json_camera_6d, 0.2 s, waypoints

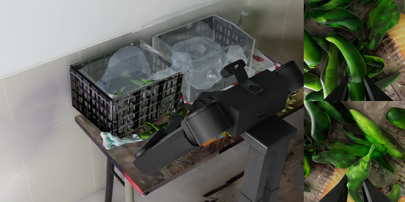R 193 110 2287, -26 68 69, 41 -57 71, 20. L 111 179 2209, 0 53 85, 100 -3 2, 22. Camera 1552, 0 -78 -63
{"right": {"position": [0.193, 0.110, 2.287], "rotation": [-0.874, -0.467, 0.134, 0.413, -0.569, 0.711], "gripper": 0.020}, "left": {"position": [0.111, 0.179, 2.209], "rotation": [-0.039, -0.846, 0.532, 0.999, -0.033, 0.020], "gripper": 0.022}}

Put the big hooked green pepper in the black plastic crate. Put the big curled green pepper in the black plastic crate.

{"right": {"position": [0.186, 0.058, 2.250], "rotation": [-0.865, -0.493, 0.097, 0.407, -0.575, 0.709], "gripper": 0.015}, "left": {"position": [0.098, 0.116, 2.173], "rotation": [-0.026, -0.874, 0.485, 1.000, -0.019, 0.019], "gripper": 0.016}}
